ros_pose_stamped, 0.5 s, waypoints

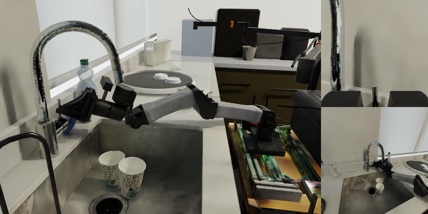R 708 305 105, 82 43 38, 47 -88 -1, 8. Camera 280 972 403, 15 -92 -36, -99 -16 1
pose: {position: {x: 0.7075, y: 0.3054, z: 0.1054}, orientation: {x: -0.542, y: -0.130, z: -0.805, w: 0.202}}
gripper: {position: 0.0075}

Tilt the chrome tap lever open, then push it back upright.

pose: {position: {x: 0.7064, y: 0.2985, z: 0.1099}, orientation: {x: -0.540, y: -0.095, z: -0.795, w: 0.259}}
gripper: {position: 0.0000}
